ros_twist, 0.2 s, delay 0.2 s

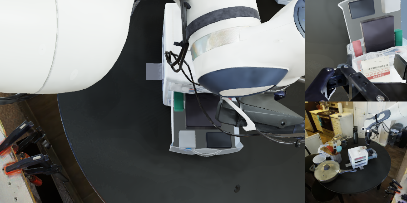R 619 -116 201, -2 14 -99, -75 65 11, 68. Camera 344 -279 916, 16 30 -94, 88 -48 0

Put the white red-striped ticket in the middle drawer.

twist: {linear: {x: 0.018, y: 0.025, z: -0.009}, angular: {x: -0.14, y: -0.06, z: 0.19}}
gripper: {position: 0.068}
